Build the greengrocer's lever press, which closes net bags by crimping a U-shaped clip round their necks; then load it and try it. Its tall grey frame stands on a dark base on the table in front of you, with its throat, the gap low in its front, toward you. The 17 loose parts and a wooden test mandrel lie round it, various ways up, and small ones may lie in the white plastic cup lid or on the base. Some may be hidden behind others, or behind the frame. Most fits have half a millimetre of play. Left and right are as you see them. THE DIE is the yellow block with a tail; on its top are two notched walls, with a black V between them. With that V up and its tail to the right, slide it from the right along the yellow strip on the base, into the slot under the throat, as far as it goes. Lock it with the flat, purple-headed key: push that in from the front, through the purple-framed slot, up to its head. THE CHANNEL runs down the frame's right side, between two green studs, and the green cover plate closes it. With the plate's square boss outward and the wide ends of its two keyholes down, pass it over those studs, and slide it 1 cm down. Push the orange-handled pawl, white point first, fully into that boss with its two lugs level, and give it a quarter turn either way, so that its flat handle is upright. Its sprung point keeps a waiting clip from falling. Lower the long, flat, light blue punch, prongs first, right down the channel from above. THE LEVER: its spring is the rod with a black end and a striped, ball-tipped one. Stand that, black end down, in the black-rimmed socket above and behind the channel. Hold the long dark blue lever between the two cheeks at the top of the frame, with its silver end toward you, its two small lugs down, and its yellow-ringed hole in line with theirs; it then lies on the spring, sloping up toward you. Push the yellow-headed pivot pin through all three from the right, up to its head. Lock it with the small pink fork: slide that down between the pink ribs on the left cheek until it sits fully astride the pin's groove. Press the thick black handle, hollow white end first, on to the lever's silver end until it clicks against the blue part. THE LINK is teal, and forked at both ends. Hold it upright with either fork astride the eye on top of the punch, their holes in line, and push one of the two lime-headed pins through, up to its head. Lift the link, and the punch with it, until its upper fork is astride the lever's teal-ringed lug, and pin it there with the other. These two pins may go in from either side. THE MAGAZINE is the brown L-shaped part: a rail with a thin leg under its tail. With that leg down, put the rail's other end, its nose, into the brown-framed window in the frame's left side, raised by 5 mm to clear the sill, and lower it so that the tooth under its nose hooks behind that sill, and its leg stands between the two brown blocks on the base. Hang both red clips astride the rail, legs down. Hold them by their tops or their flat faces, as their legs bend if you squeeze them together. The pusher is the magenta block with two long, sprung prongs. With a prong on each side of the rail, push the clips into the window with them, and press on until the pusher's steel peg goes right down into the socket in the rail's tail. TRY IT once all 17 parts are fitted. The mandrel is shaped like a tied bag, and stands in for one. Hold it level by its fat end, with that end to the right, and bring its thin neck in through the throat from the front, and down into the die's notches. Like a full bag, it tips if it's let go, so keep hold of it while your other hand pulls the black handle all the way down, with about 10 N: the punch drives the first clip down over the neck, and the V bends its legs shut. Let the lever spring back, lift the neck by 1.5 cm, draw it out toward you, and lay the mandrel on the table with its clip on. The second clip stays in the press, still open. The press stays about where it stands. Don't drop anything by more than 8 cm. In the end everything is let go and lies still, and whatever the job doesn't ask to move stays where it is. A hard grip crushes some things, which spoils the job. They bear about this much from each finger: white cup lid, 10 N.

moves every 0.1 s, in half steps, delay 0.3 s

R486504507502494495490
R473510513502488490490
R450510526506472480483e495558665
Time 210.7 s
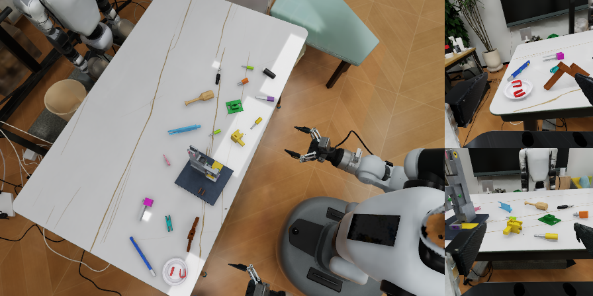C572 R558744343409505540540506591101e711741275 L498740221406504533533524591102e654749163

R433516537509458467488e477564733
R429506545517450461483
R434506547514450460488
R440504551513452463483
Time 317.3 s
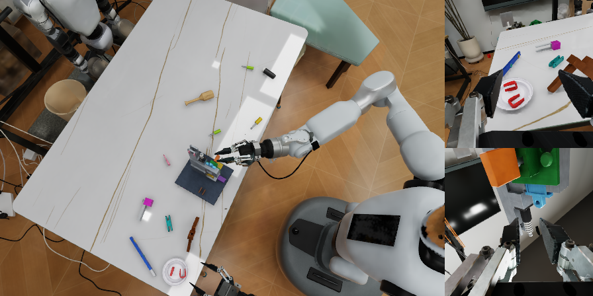C572 R494731315403483483523455414037e646725377 L467751225420527553558517579059e606754147

R517506481424498476514e527544474 L361560493492526466483e314396478
R518508487425498478521e534550468 L390562506492518475490
R521508488423500479515 L413554517496508482500
R520506495423502479521 L453542527497504490500
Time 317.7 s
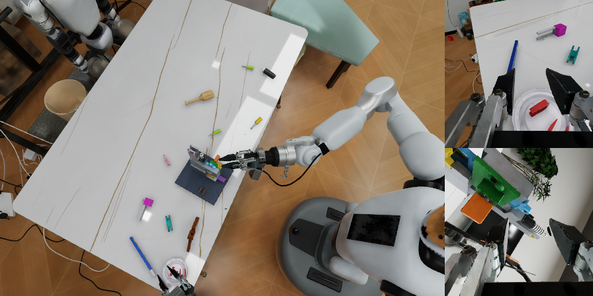C572 R497733313401493489512417446058e650731374 L444758227440545567577506564033e574745141

R520502495422500482514 L472526520
R522502505423502484509e543540464 L487512511e485488501
R525506510422504482500e546544458 L495504504e491482491
R525504515422506482500 L497500495
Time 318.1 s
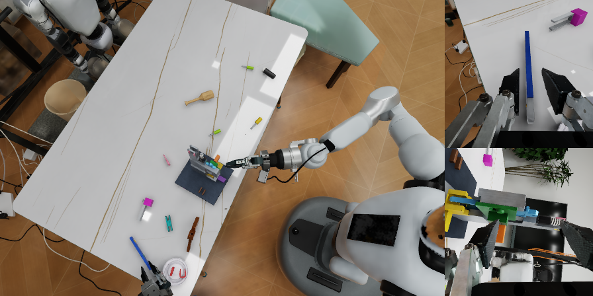C572 R501736312401503490497400501082e657738368 L432766230447551568579502561031e556739146

R524502522424508485500
R525502530423510488500
R526506536422510486500
R527506542423512488500 Le495484489
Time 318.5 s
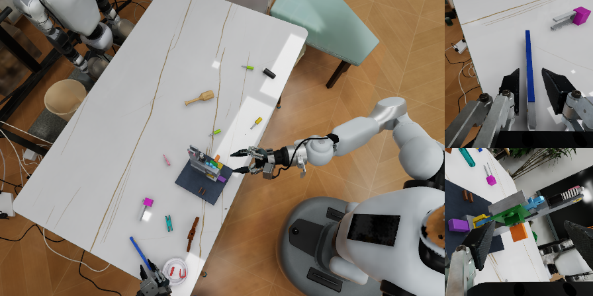C572 R507738316401512490485423561084e667746359 L432767231447551568579502561031e555737145

R530506548423514488500e548540428 Le496480487
R532510553423516488500e547538422
R535510559422516491500
R539510563422516491500
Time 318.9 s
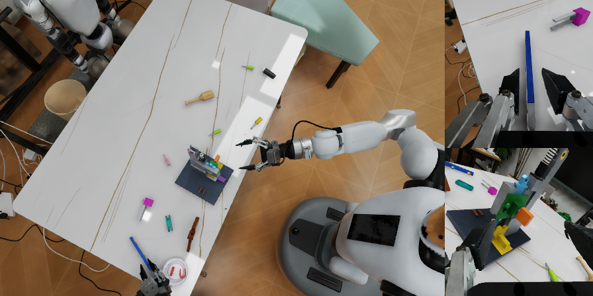C572 R512740323402515490485464592084e675752350 L431766231447551568579502561031e555736145

R542510569422518491500
R545504571422518495500e536510441 Le495482489
R550500571424518499500e538500450 Le496478487
R555492573428518502500
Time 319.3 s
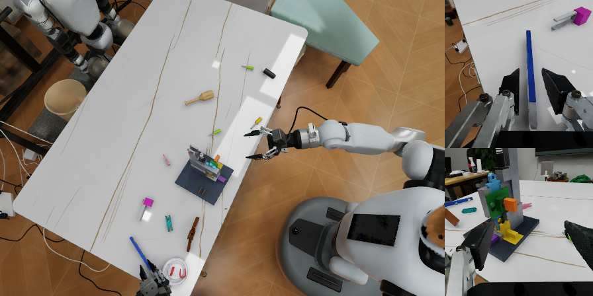C572 R519742335402517491495522597084e683758334 L432767231447551568579502561031e555735144

R560484569427516504500
R555476560438514505500e536490465
R551472551451514508500e547474491
R540478532468508507500
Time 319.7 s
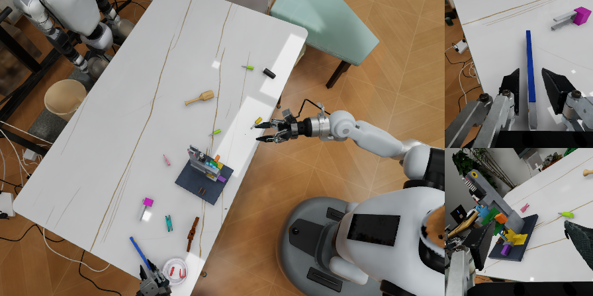C572 R530740347401512494504572570084e690759323 L431767231447551568579502561031e554733143

R527484520479504503500 Le496482491
R513492509489502501500e521482512 Le496482491
R504498505e519482515
hold
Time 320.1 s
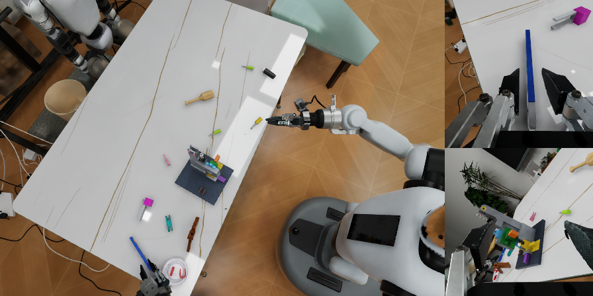C572 R538735355400506497504588548084e695757319 L431767231447550568579501561031e554732143

hold
hold
L493510512505500491500
L484516521507500481500
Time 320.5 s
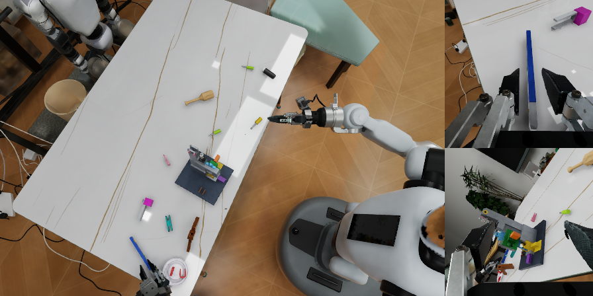C572 R539735355400506498504588546084e697755320 L431767231447551568579502561031e553731143

L480520527506500484500
L477522526505500491500
L484520521
L487516515e483492510
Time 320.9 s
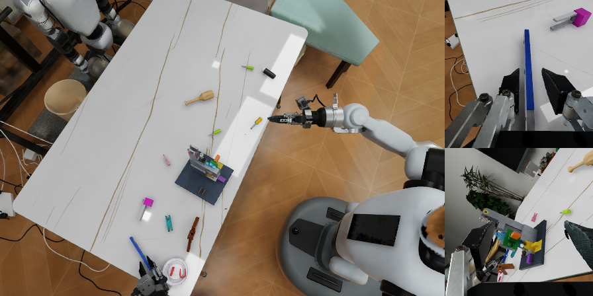C572 R539735355400506498504589546084e697755320 L429769235451553570579493561031e550732146

L492506506500500500470e491488500
L497504499498500501470
L497500495500498500481
L499500498500500500493
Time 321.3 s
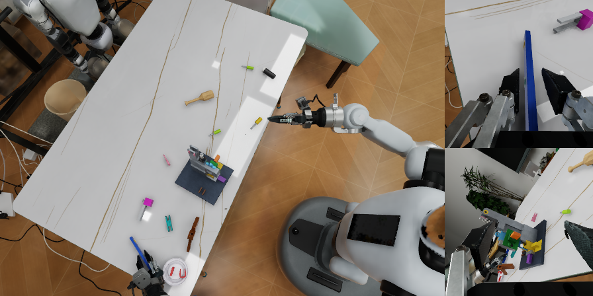C572 R539735355400506498504589546084e697755320 L427772239453553571579491560014e546733150

L500500500500500500493
L499500498500500500493
hold
hold
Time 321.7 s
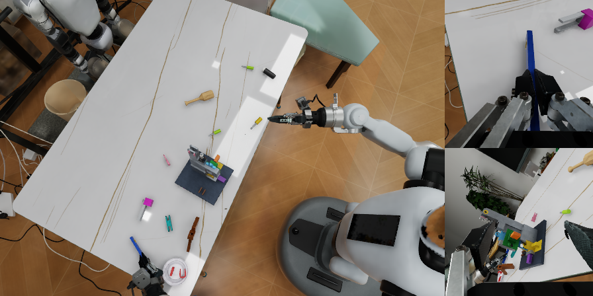C572 R539735355400506498504589546084e697755320 L426772239452553570579491561009e546732150

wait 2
R490500485510498502490 L500480500
R478500468517494503490 L500462500
R461498441537484507481e503474565 L519420511498506514493
R450496424556478511486e495466591 L537392522496512529493
R451504417564474509480 L577400549494520543493
R455500424567474510487 L608422572493524550493e556470436
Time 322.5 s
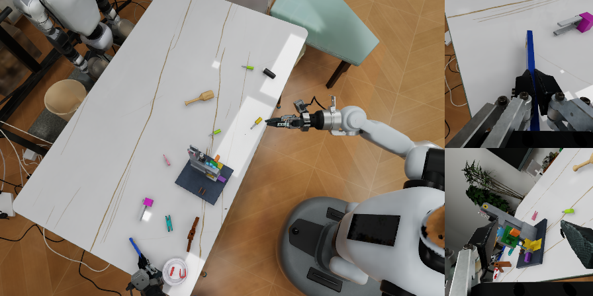C572 R533734347400503491497577564069e695753327 L428762238450551570580496559009e548729145

R459496433568474512481 L631456592493528550493e554478445
R463496436568472512487 L632468599492528553493
R463496438570472511481 L632488603492528553493
R464494440570474511486 L630494604491530555493
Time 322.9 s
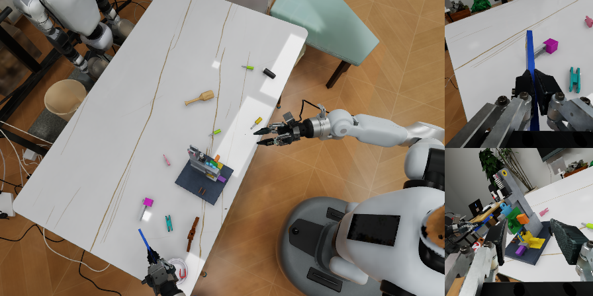C572 R524734331404504474477536590047e689747345 L447748251445536576583530546009e556725136

R467494440568474512491 L625506599492530557493
R468492442568472512500 L622508597493530559493e519540511
R466494443568472512500 L606504578493524550493e517536512
R465494446570472513500 L590494559497520539493
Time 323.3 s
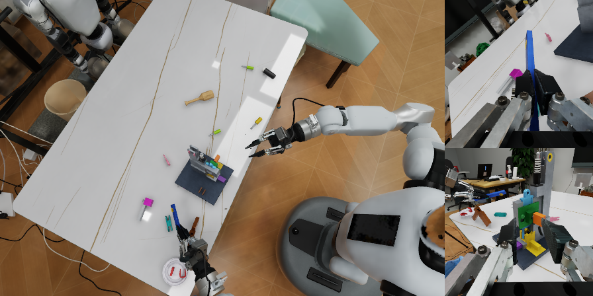C572 R518733319409513461460492591031e679741359 L468747268448521583572563529009e561725133

R465496446570474513500 L562488537499512525493
R463494447569474514500 L545492525499508512493
R462496443568472512500 L522492514500504504493
R458498445568472512500 L507494505
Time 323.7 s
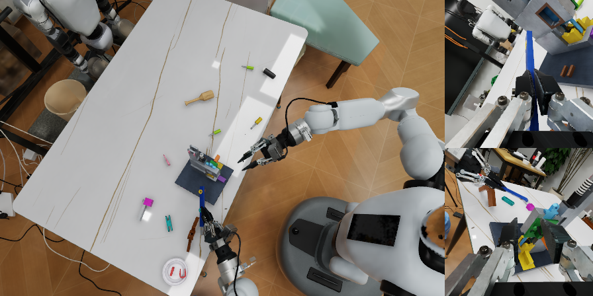C572 R511734307416528454446446565031e662735370 L485747280456511589554583517009e564730134

R453504447566474513500 L504496503
R451512448563474512500 L504496503
R450518455552478511500 L504496503
R450522464540484510500 L501496502
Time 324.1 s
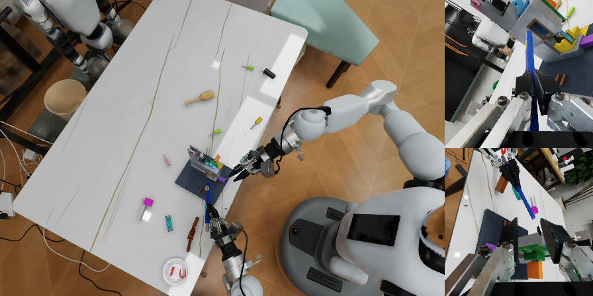C572 R502736295423547457444418512031e638730373 L488747281457510590553584516009e564730134

R462522476521492503500
R472514483
R482506495
R494500496
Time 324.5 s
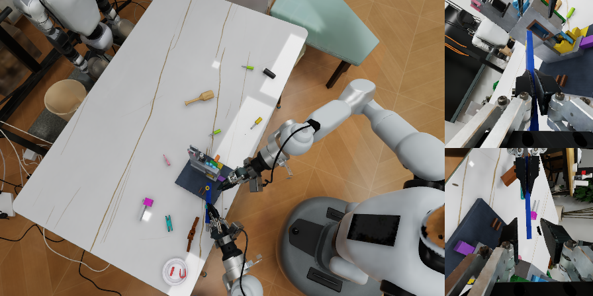C572 R495741288425553461447416487031e624728372 L488747281457510590553584516009e564730134

R496494497
R496494497
R496494497
R496494497
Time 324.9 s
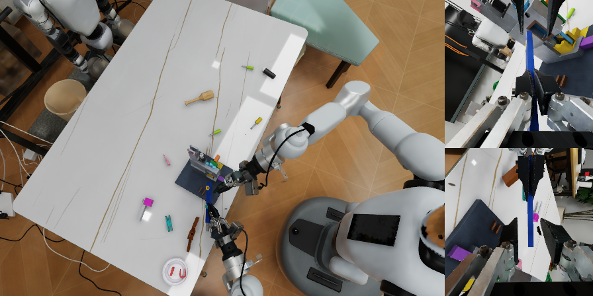C572 R493742288425554462447416487031e621729371 L488746281457510590553584516008e564730134

R499494498
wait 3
R484508494501498506500
R470518488501496511500
R471532485
R470530488500498500500
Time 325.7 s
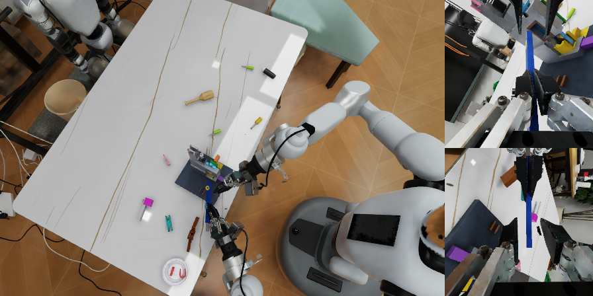C572 R490741287423551461451414486031e620730370 L488746281457510590552584516008e564730134

R474522488
R480518494
R490510498500502500470
R496504502500502500470
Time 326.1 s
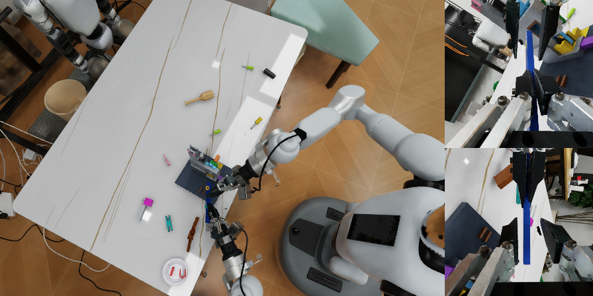C572 R485746284423549460452413485031e617731368 L488746281457510590552584516008e564730134

R502504499500500500481
R502502499500498500493
R502502499500500500493
R502502499499500498493
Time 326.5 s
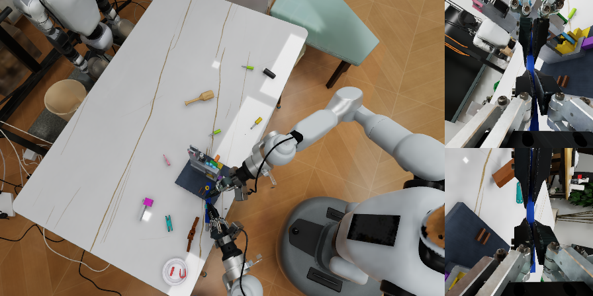C572 R484746284423549460452413485008e616732367 L488746281457509590552584516008e564730134

hold
hold
hold
hold
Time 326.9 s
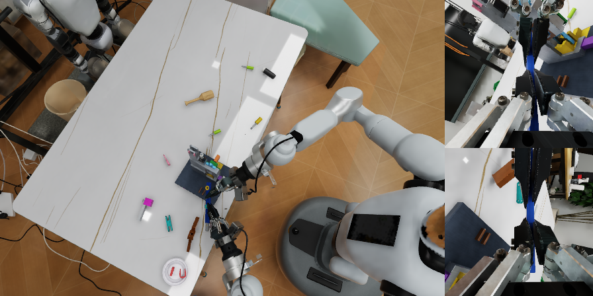C572 R484747284423550460452414485008e616732367 L488746281457510590552584516008e564730134

L500500500500500500514
L500500500500500500508
L500500500500500500505
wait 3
R479496499501498502493
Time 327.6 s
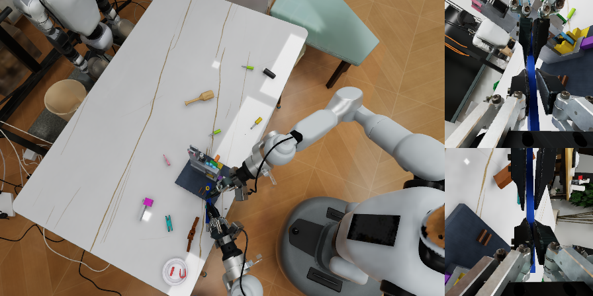C572 R484747283423550460452414485008e613732366 L488746281457510590552584516016e564730134

R458494496
R417478498504496505493
R382458499506494508493 L503504501
R371434509506494508493 L503502501
R378428519506494508493
R392406525507494510493
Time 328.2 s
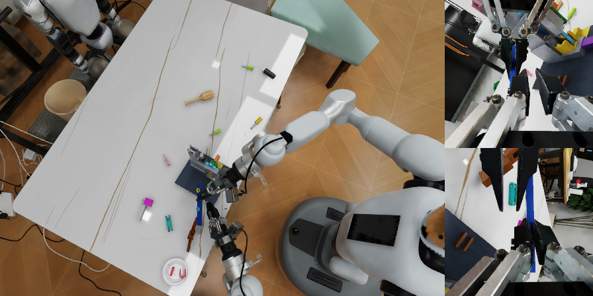C572 R470741280423548457456412481008e604729362 L488746281457510590552584516016e564730134

R405394528507492510493
R454394529509486514493
R498406528512484516493
R558484514511486514493e543518535
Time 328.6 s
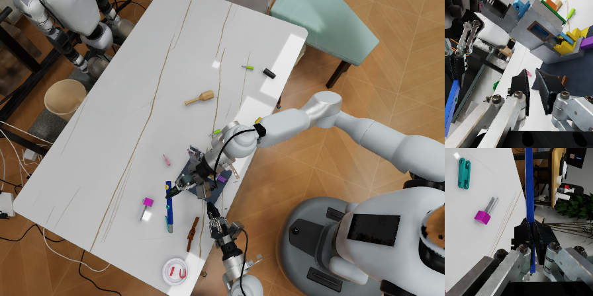C572 R449723282424545454464411473008e590719357 L488746281457510590552584516016e564730134

R599548494508488512493e581562543
R618600477505488506493
R613596468505490506493
R602600468504492505493
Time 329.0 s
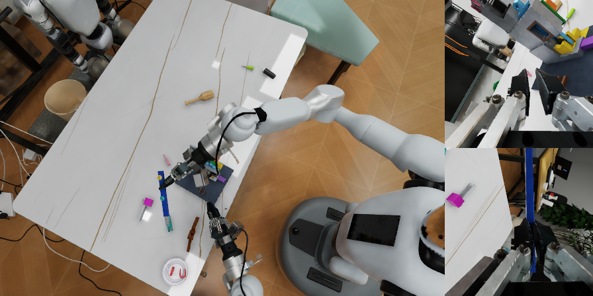C572 R460720285424541449477410463008e596719361 L488746281457510590552584516016e564730134

R595606467502494504493
R578592473
R567576477501496502493
R547548482 L496498497
